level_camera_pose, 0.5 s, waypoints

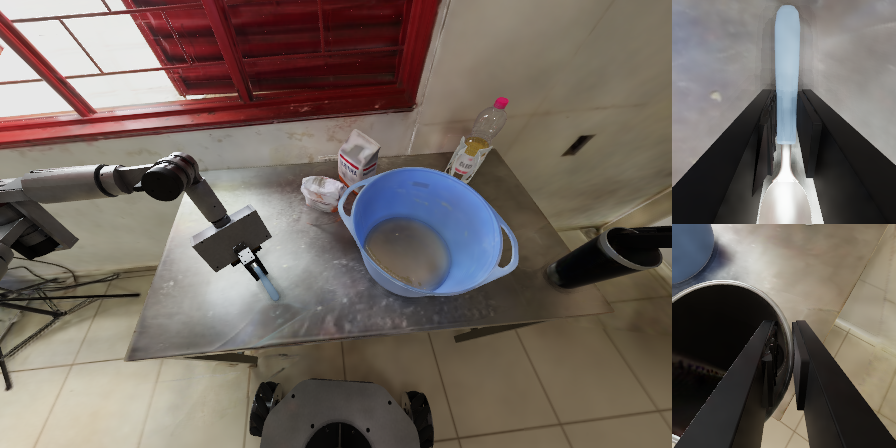R 591 416 228, -38 82 43, 80 5 60, 11. L -210 552 214, 26 91 -32, -78 -1 -63, 15. Base. Head 3 57. Camera 579, -2 84 54, 100 2 0
R648604307462582543580505560011 L448638303526591468422499437015 B500500500 E500500

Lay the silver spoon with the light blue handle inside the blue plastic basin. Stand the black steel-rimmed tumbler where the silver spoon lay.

R648596307462582543580506560004 L448630303526591468423500437008
